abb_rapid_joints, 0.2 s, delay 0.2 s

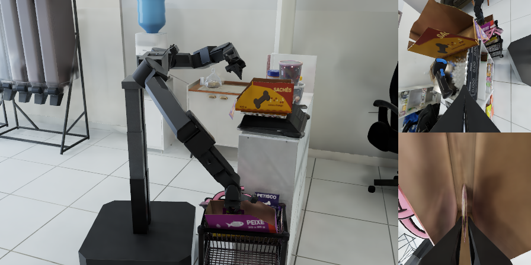R joints -50 50 104 -47 -114 10 41, 502 -450 -256, 3 24 -97, -13 -96 -24, 11. L joints 76 -53 -58 100 55 -59 -40, 553 155 217, 33 -66 -67, -82 16 -55, 0. Torso joints 74. Base. Camera 414 -1936 659, -4 94 -34, 100 4 0
T_ROB_R: MoveAbsJ [-50.2,50.1,104.0,-47.0,-113.7,9.6,40.7], vmax, fine, tool0;
T_ROB_R: g_MoveTo 11.0;
T_ROB_L: MoveAbsJ [76.2,-53.0,-58.1,99.6,55.5,-59.3,-40.0], vmax, fine, tool0;
T_ROB_L: g_MoveTo 0.0;
Set_torso [74.5];
Set_base [0.0,0.0,0.0];

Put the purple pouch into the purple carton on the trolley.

T_ROB_R: MoveAbsJ [-50.2,50.0,104.0,-46.7,-113.7,9.6,41.2], vmax, fine, tool0;
T_ROB_R: g_MoveTo 26.1;
